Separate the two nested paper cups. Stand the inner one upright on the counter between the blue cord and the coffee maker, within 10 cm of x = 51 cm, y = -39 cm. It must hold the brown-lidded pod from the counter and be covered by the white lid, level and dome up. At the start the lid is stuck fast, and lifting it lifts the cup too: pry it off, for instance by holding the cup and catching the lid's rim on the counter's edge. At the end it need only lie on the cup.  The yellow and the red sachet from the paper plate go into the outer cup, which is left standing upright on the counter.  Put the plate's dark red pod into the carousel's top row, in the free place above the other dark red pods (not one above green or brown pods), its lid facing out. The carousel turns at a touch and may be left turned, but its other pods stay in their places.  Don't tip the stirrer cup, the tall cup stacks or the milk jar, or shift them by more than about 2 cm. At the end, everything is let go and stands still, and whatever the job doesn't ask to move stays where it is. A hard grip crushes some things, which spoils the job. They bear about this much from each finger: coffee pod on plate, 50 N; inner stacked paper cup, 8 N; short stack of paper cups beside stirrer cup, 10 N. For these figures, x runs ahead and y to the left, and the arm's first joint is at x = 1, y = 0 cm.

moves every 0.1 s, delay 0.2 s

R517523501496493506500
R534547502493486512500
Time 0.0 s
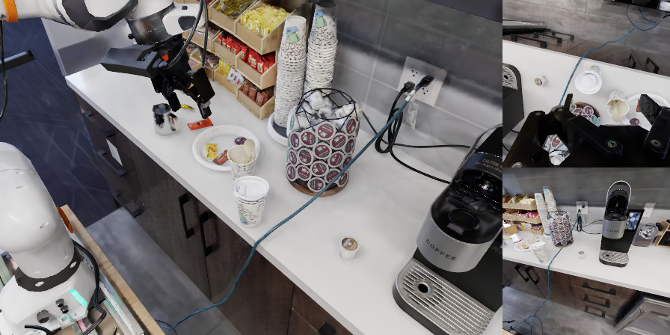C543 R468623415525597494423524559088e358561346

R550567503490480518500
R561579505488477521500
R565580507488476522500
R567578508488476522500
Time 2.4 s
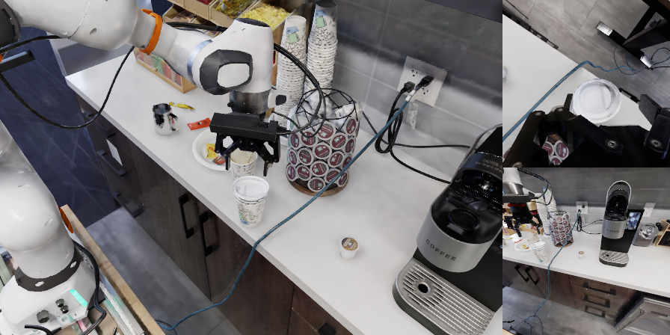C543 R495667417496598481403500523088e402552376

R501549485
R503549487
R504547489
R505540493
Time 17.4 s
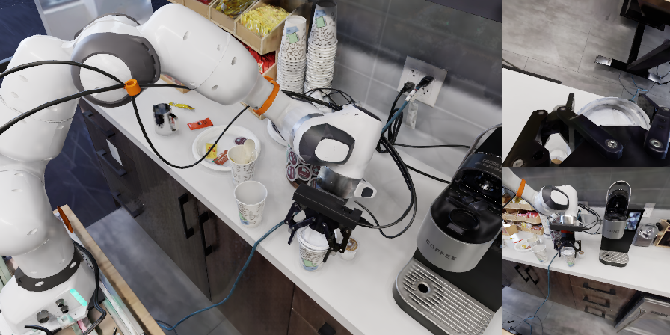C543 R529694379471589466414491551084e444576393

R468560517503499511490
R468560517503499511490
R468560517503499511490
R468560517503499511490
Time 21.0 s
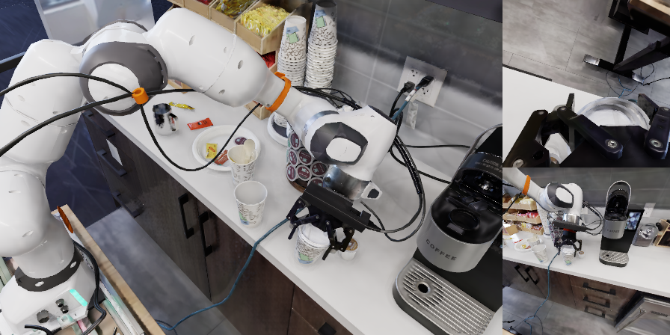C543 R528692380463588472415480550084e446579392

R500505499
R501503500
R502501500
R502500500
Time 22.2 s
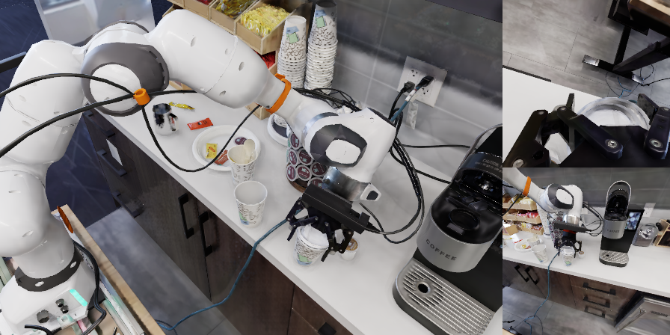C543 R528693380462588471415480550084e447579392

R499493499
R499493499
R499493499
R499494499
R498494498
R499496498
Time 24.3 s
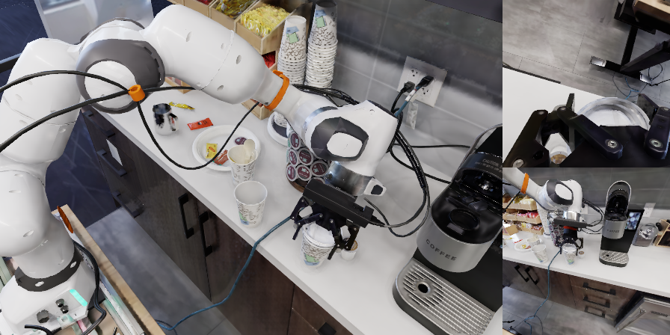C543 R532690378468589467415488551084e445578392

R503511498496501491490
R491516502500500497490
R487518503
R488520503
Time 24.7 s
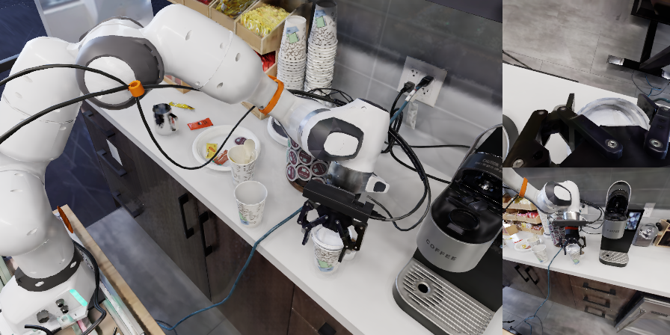C543 R537691376477589462415500552084e445578394

R491520503501500499490
R492520504
R491521505501500500490
R489525506502500501490
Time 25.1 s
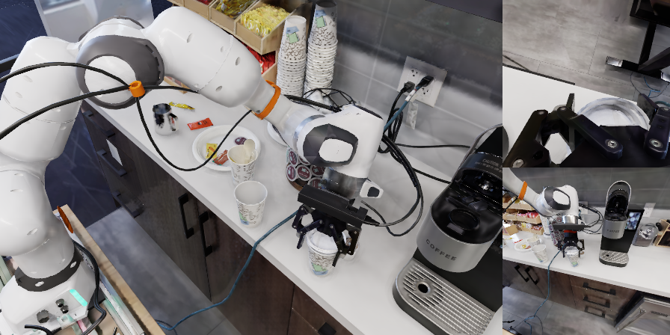C543 R534694376476589461415500552084e445578394

R485528508502500502490
R482532509503500504490
R478535511503500505490
R474538512504499507490
R471540514505499508490
R467543516505499510490
R464545517506499511490
R463547518506500511490
R500500500500500500490
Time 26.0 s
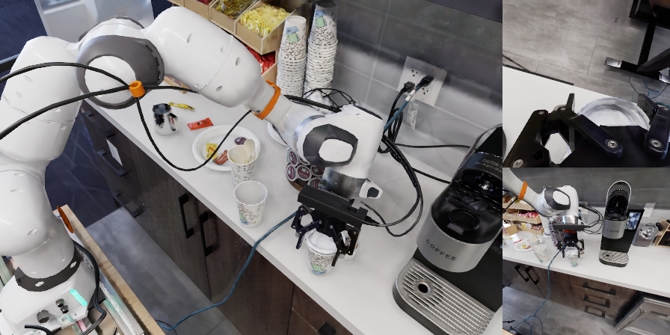C543 R533694376475589461414498551084e445578394

R500500500
R504498498
R503498499
R503499499
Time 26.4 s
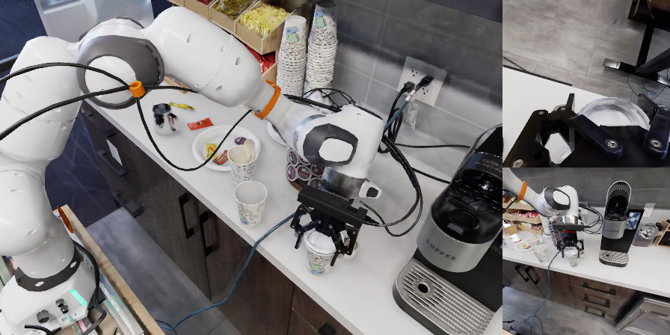C543 R533694376474588461414497551084e445578394

R502500499
hold
hold
hold
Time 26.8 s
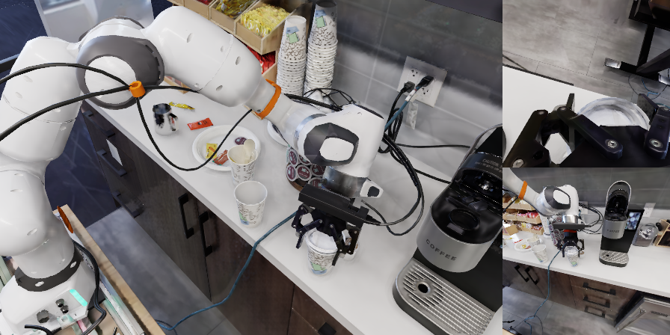C543 R534694376475589461414498551084e445578394

hold
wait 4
R498507502501500501490
R497514502501500502490
R494519503501500503490
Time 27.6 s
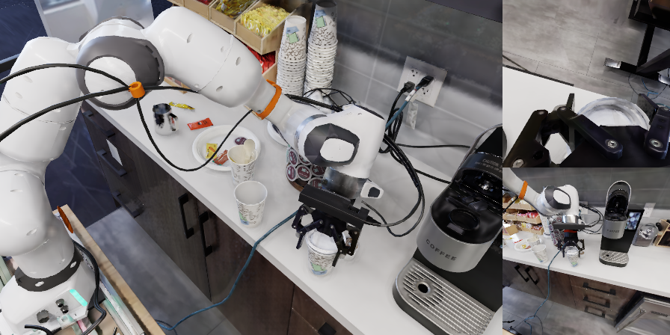C543 R534694375475589461414498551084e445578394

R492524504502500504490
R489530506503500505490
R486536507503500506490
R483541509504500507490
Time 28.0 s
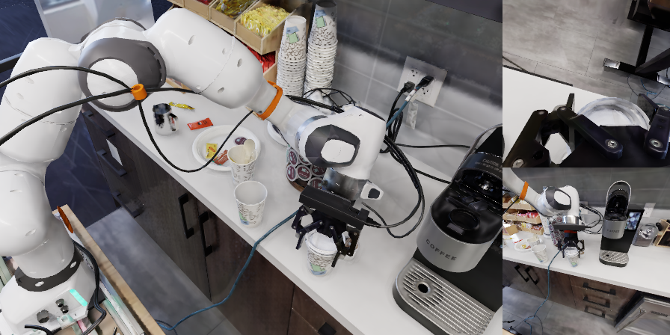C543 R534694375474588461414497551084e445578393

R480546511504500507490
R478549512505500508490
R475553513505500509490
R474555514506500509490
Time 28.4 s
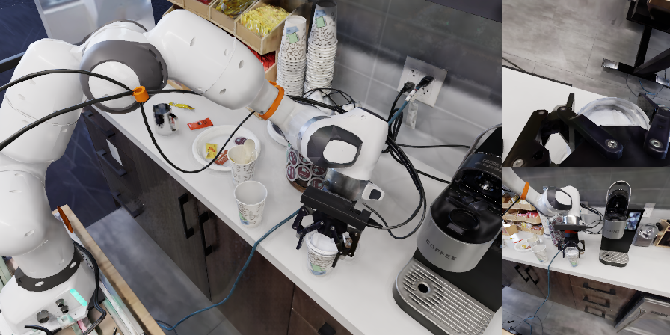C543 R534694375473588462414496551084e446579393

R473557514506500509490
R473557514506500509490
R473557515506500509490
R473557515506500509490
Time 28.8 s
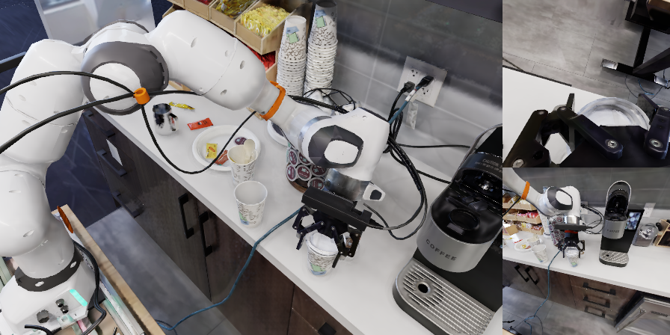C543 R534694375472588462414495551084e446579393

R472557515506500509490
R472557515506500509490
R472557515506500508490
R472557515506500508490
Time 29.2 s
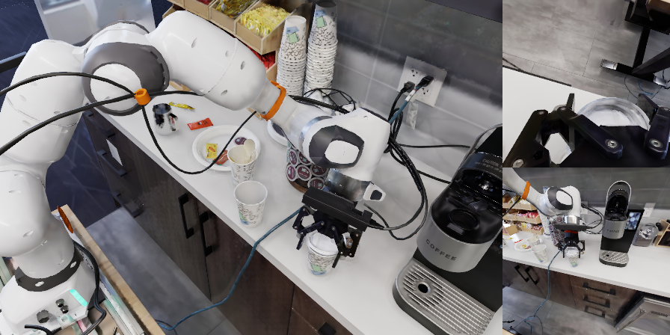C543 R534694375472588462414494551084e447579392

R472557515506500508490
R472558515506500509490
R471558516507500510490
R471558516507500511490
R470559517508500512490
R470559517508500512490
R469560518508500512490
R468560519508500512490
R468560519507500511490
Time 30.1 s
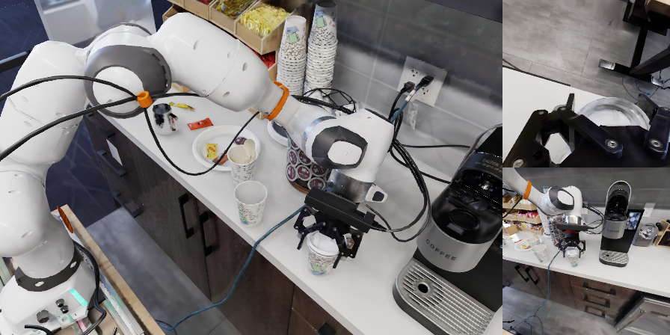C543 R534694375470588463414492551084e448580392

R468560519507500511490
R467561519507500510490
R467561519507500510490
R467561519507500510490
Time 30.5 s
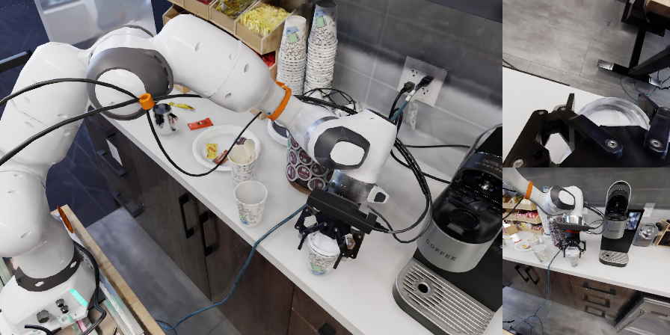C543 R534694375469588464414491551084e448581392

R467561519507500510490
R467561519507500510490
R466560520507500510490
R465559521507500511490
R463558522507500511490
R462557523508500511490
R462557523508500511490
R462557523508500511490
R462557523508500511490
R463557523507500511490
R463557523507500511490
R463557523507500511490
R463557522507500511490
R463557522507500511490
R463557522508500511490
R462557523508500512490
R462557523509500513490
R462556524509500514490
R462556524509501514490
R461556524509501514490
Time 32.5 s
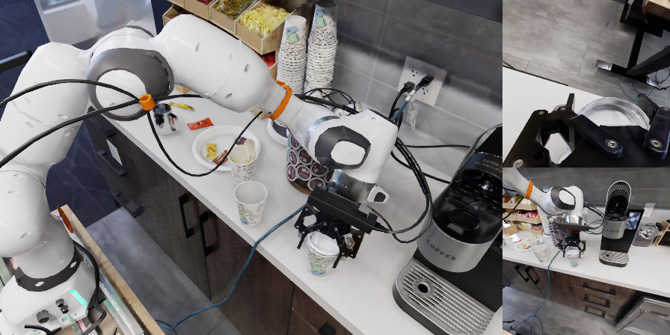C543 R534694375468588464414489550084e448581392

R462557523509500513490
R500500500500500500490
R500500500500500500490
R503503497
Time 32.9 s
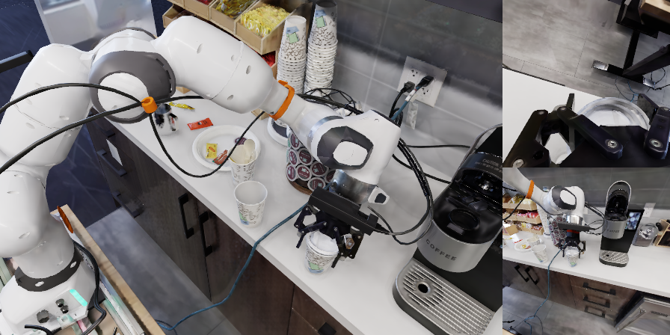C543 R533694375465587465415486551084e449582391

R503503498
R503503498
R502503498
R501503499
R501503499
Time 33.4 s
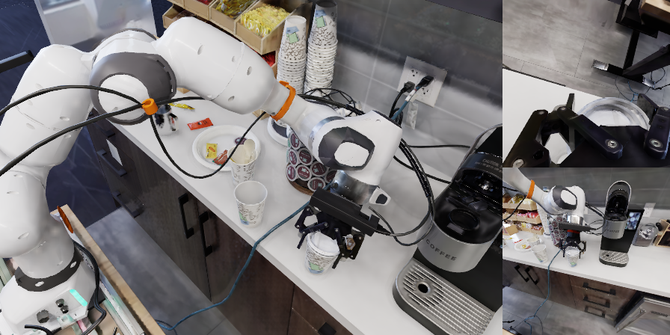C543 R534694375465587466415486551084e450582391

R501503499
R501503499
R501503499
R501503499
R499498502500504500490
R497493504500508499490
R491492510499520498490
R485491516500530497490
R483491521500537497490
R482491523500540497490
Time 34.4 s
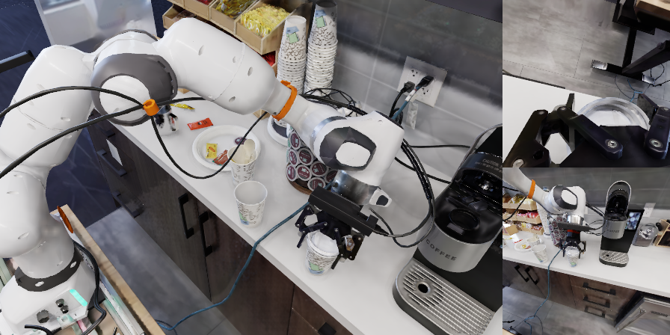C543 R533693376463587467420488559084e450582391

R483492523500541498490
R484493523499542498490
R486494523499542499490
R486494523499542499490
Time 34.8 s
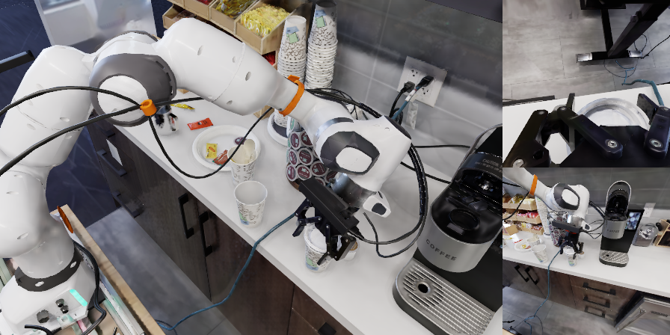C543 R528693381456588482447491584084e450582390

R487496524500543499490
R486497524500543500490
R487496518500531500490
R488495512501519500490
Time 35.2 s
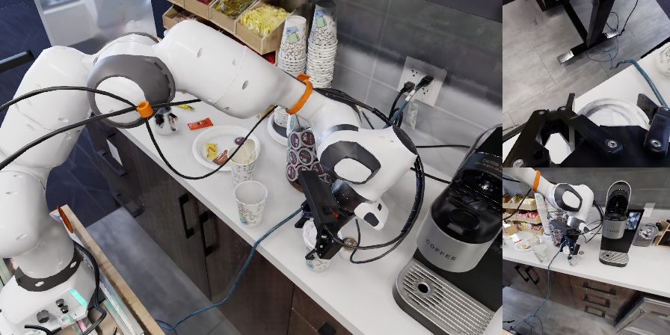C543 R526694387453588499484493599084e450582388

R489495509501511499490
R490495507501507499490
R491495507502506499490
R491495507502505499490
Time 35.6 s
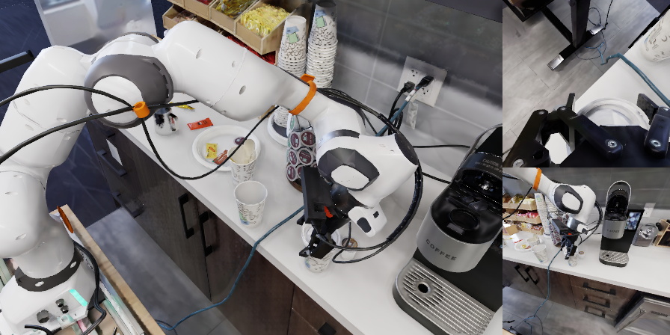C543 R525694389453588506502494600084e450581388

R492495505502504499490
R493495503
R495497502
R497499501
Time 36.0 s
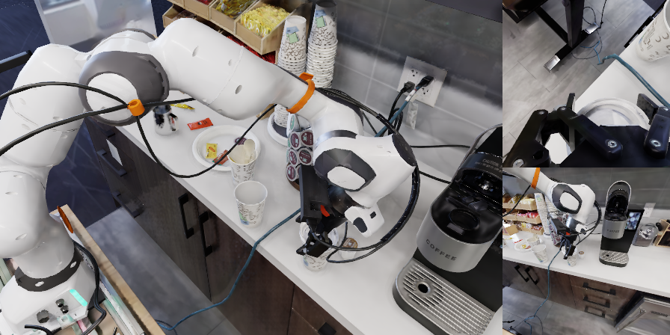C543 R523693390454588509506493600084e449580387

hold
R501502499
R502502499
R502501499
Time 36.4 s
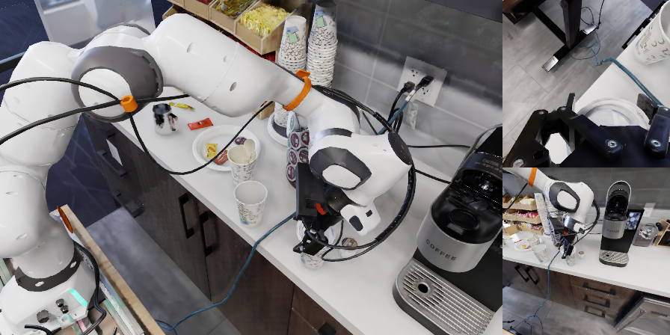C543 R522692391454588510507492599084e447578387

R502501499
R502501500
R502501500
R503505500
R503509499
R502516500499499501490
R500523500
R500526503501498501490
R499532506
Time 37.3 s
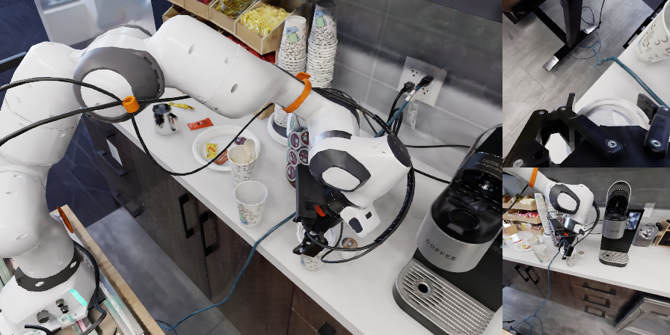C543 R522694391454588510507493600084e448579387

R498538510503498501490
R497544514505497502490
R497549517506497502490
R496554520508496502490
R496557522509496502490
R495560523509496502490
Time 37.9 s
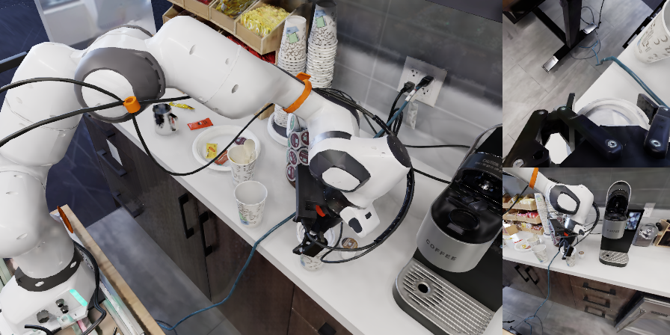C543 R522694391454588510507492599084e448579387

R495560523508496502490
R494560523508496502490
R494560523508496502490
R494560523508496502490
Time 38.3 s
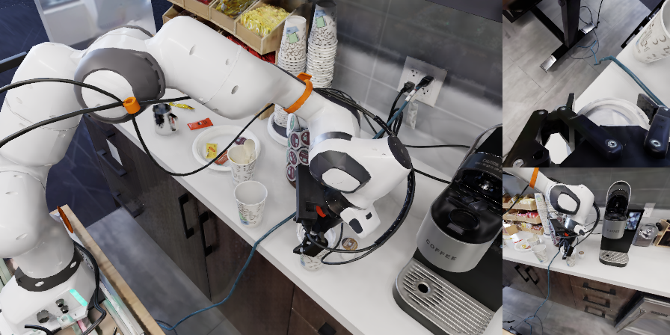C543 R522694391454588511507491599084e448579387

R494560523508496502490
R494560523507496502490
R494560523507496502490
R494560523507496502490
R500500500500500500490
hold
R500500500
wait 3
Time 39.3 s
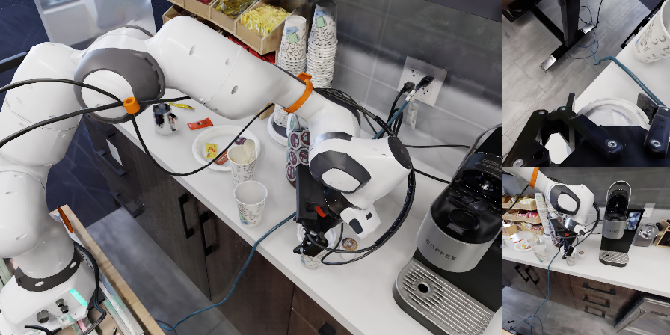C543 R522694391454588512507490599084e448579387

hold
hold
hold
hold
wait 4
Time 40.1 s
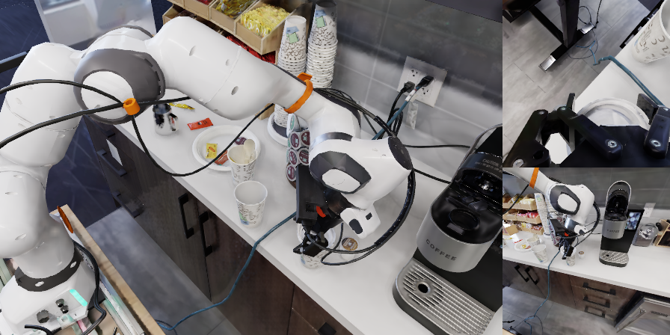C543 R522694392454588512507490599084e448579387

hold
hold
hold
hold
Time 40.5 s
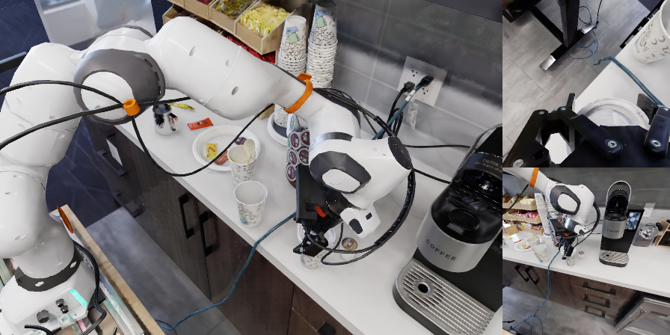C543 R522694392454588512507490599084e448579387

R498510500
R497520500499499501490
R496528503
R495535506501498502490
R495541509502498502490
R494547512504498502490
R494551515505498502490
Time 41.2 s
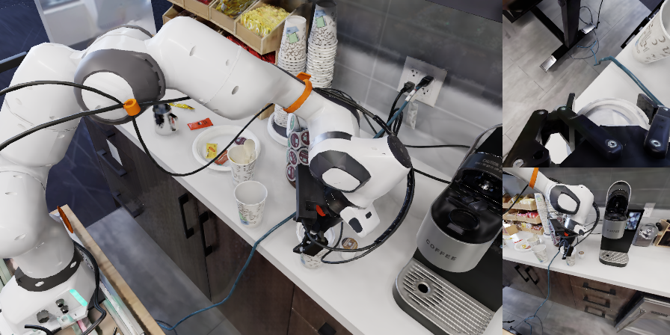C543 R522694392454588511506491599084e448579387

R493554517507497502490
R493555518509497502490
R492557519510497502490
R492557519512497502490
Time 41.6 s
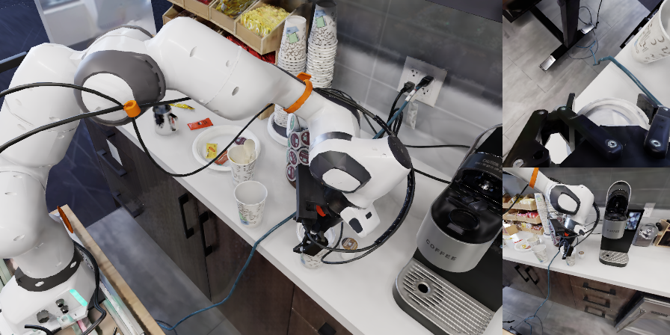C543 R522694392454588512506490599084e448579386

R492557519513497502490
R492556520515497502490
R492556522515497501490
R492556523515498501490
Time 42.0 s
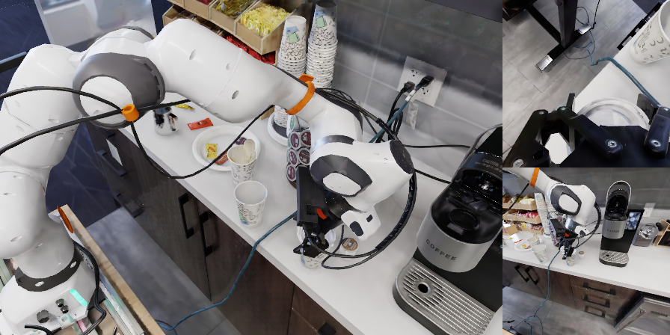C543 R522694391454587515506486599084e448579384

R492556525515498501490
R492556526513498501490
R500500500500500500490
R500500500
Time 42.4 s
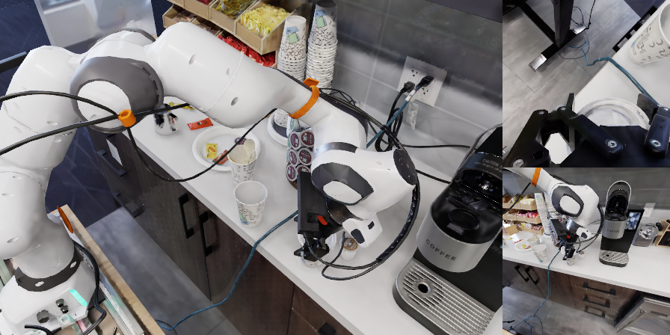C543 R523694391454587520506481598084e449578383

R499507502
R499507501
R499507500
R499505500
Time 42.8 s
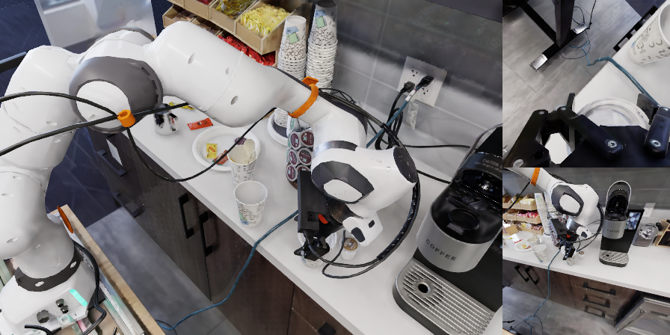C543 R523693390454587519506482598084e449578382

R499504500
R499504500
R499504500
R499504500
R499504500
R499504500
R499509503498500500490
R499514505495500500490
R499515508492500500490
R499515510490500500490
R498521510492499501490
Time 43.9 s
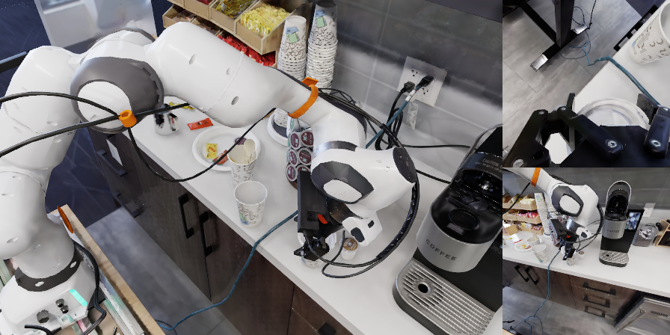C543 R523694391454587518507483598084e449578383

R498526509495499501490
R497532510
R496539513501498502490
R496545516502497502490
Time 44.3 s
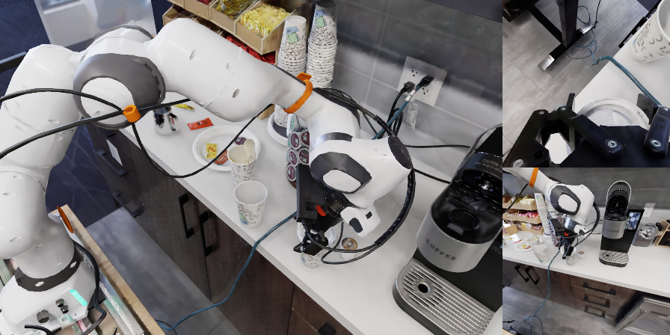C543 R523694393454588513507489599084e448578385

R495552520504497502490
R495556523505497502490
R494560526506496502490
R494562528507496502490
R494565530508496502490
R493564531510496502490
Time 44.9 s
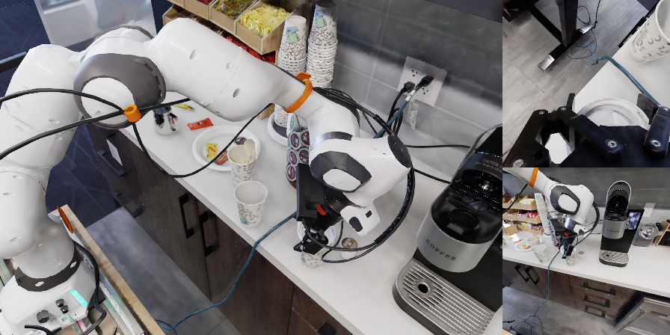C543 R523694393454588512507489599084e448578385

R493563531511496502490
R493563532513497502490
R493562533514497502490
R500500500500500500490
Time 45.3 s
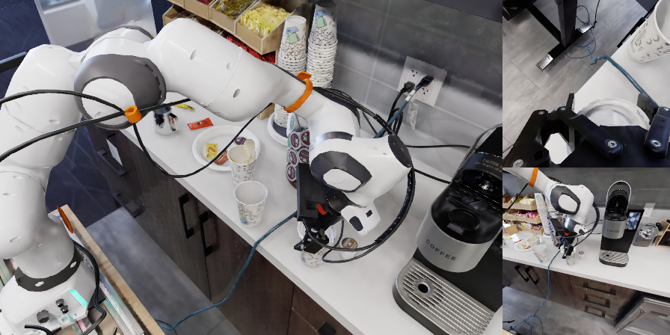C543 R523694394454588514506488599084e448579385

R500500500500500500490
R499500501
hold
hold
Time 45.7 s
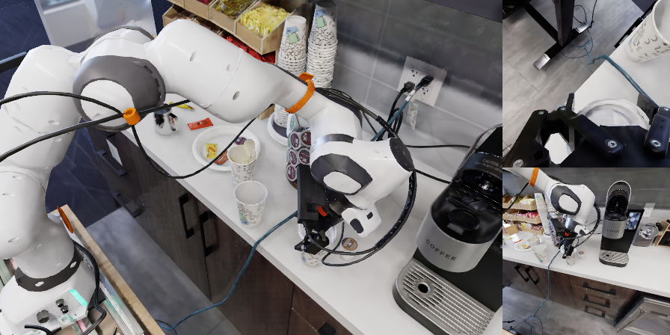C543 R523694394455588516507486599084e448578384

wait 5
R499499502
R499498502501500500490
R499496502
R499495502502500500490
R499489502
R499483502
R499472503
R498461503
R497464502
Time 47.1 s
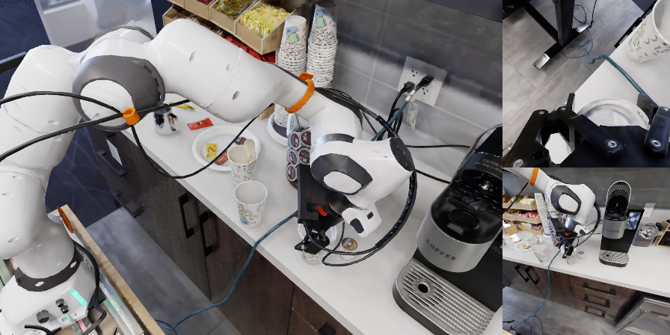C543 R523693394455588516507486599084e448578384

R497472501
R497482500
R497488499
R498492500
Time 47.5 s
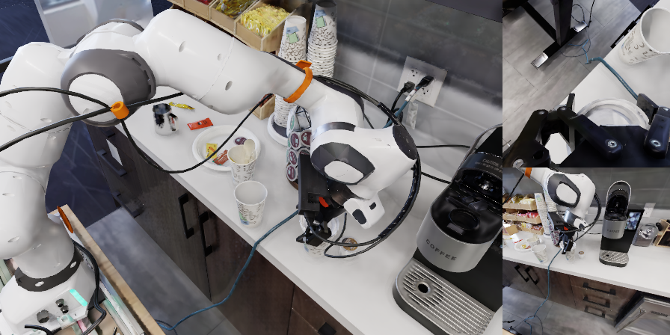C543 R524686394456588517506484599084e446576383

R500494500
R500496501
R501498502
R500499502
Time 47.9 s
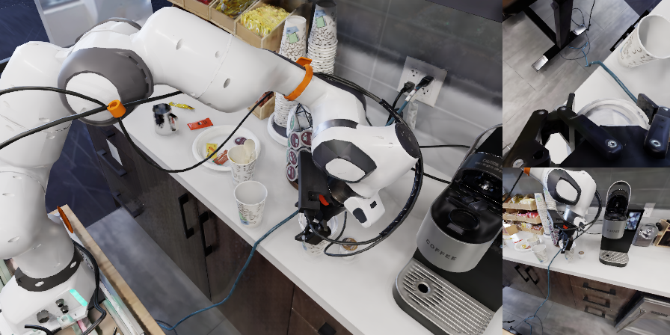C543 R523684394455587517506484598084e445575383

hold
hold
hold
hold
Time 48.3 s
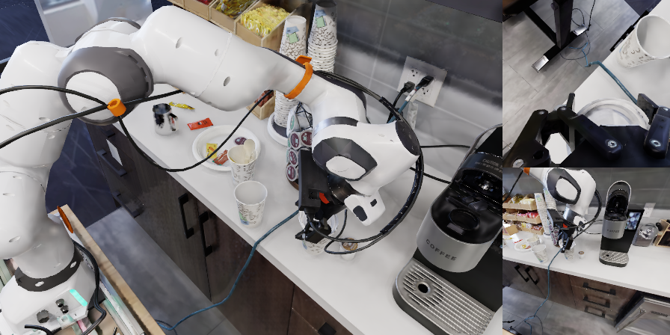C543 R523684394455587517506484599084e445575383

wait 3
R499508498498500500490
R498516496495500501490
R498523494493499501490
R497529492491499501490
R499529492492499500490
R501527493494499499490
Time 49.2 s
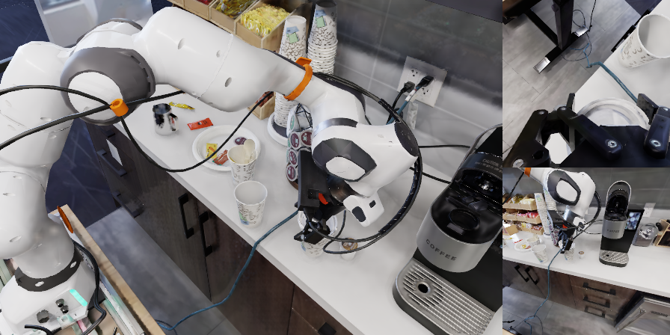C543 R522685394453587515507487599083e446576384

R502525493495498498490
R501523493496498498490
R500526495497498499490
R499529497
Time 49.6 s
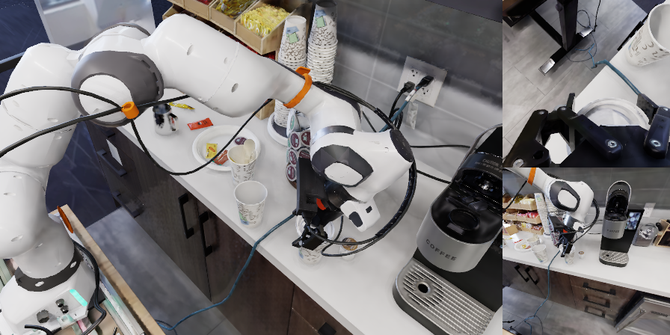C543 R522691394453587512507491599083e448578385

R499532501500498499490
R499536505501497499490
R499542509503497499490
R498547513504496500490
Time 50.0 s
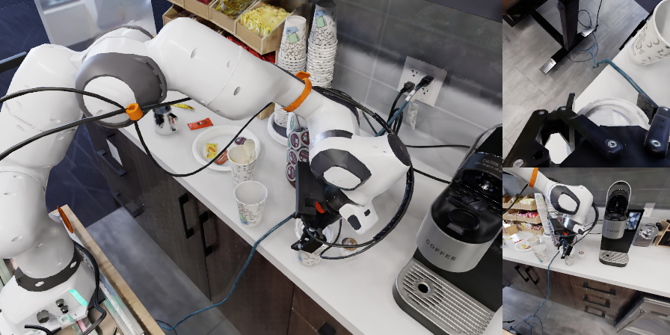C543 R521694394452587511507491599083e448579386

R498551517506496500490
R498554520507496500490
R498554521509496499490
R498553523511496499490
R498552523513496499490
R498551523515496499490
R500500500500500500490
R500500500500500500490
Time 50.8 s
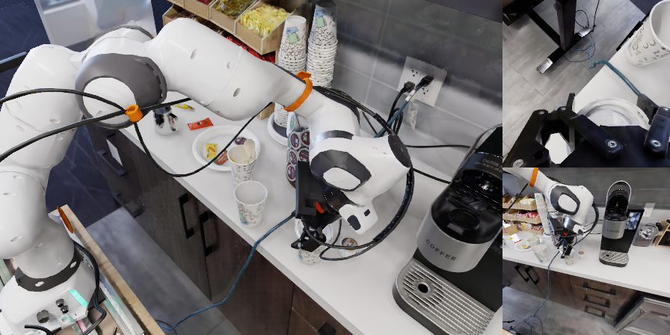C543 R521694395452587514507488599083e448579385

R499505497
R499505497
R499505497
R499505497
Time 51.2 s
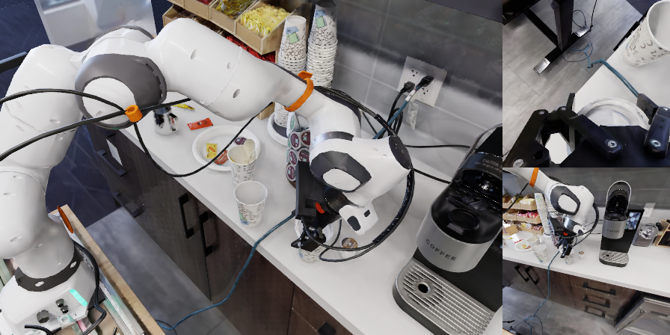C543 R521693395452587515508487599083e448579385

R499505497
R499505497
R499505497
R499505497
R499511499496499499490
R498517500494498498490
R498519502493498498490
R498522502494499498490
R497527503496499499490
R497532504
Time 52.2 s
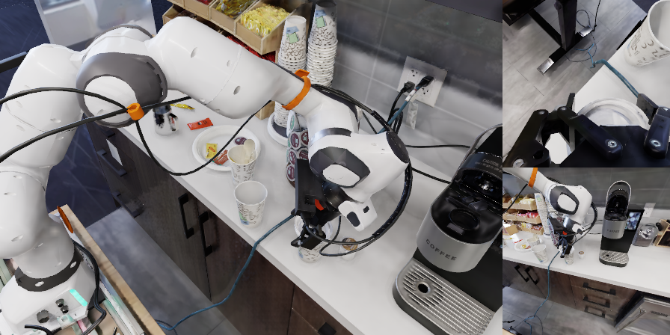C543 R521694396452587511506491599083e448579386

R496537506501499499490
R496544509503498500490
R495549512504498500490
R495554516505497500490
